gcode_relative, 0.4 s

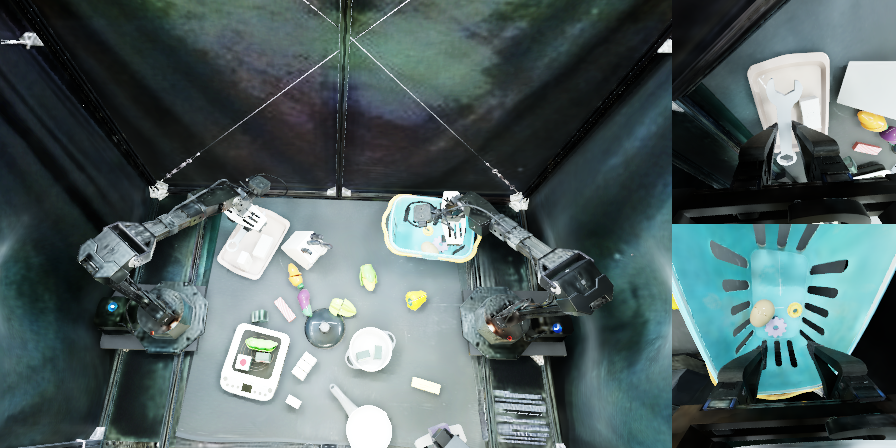R 255 -325 106, 11 2 -99, 99 -2 11, 60. L 264 265 83, 8 -4 -100, -53 -85 -1, 19. Camera -242 4 1248, 41 0 -91, 1 -100 1

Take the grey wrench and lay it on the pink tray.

T1 G91 G1 X1.2 Y-0.9 Z-20.0 A-0.1 B0.4 C-0.1 S60.0
T2 G91 G1 X5.0 Y6.7 Z-19.1 A0.4 B2.2 C2.0 S0.0
